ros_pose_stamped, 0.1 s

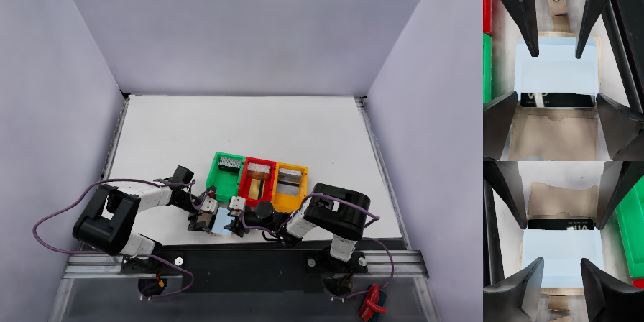R 139 58 33, 23 90 -36, 97 -25 1, 41. L 152 113 29, -20 -80 -56, -97 23 1, 90. Camera -169 17 957, 52 -1 -86, 0 -100 1
right_pose: {position: {x: 0.1389, y: 0.0582, z: 0.0327}, orientation: {x: -0.650, y: -0.506, z: -0.449, w: 0.346}}
right_gripper: {position: 0.0408}
left_pose: {position: {x: 0.1520, y: 0.1131, z: 0.0287}, orientation: {x: 0.551, y: -0.691, z: 0.286, w: 0.370}}
left_gripper: {position: 0.0898}

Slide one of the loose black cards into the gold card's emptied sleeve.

right_pose: {position: {x: 0.1380, y: 0.0553, z: 0.0273}, orientation: {x: -0.657, y: -0.511, z: -0.439, w: 0.339}}
right_gripper: {position: 0.0419}
left_pose: {position: {x: 0.1521, y: 0.1163, z: 0.0277}, orientation: {x: 0.549, y: -0.693, z: 0.286, w: 0.369}}
left_gripper: {position: 0.0893}
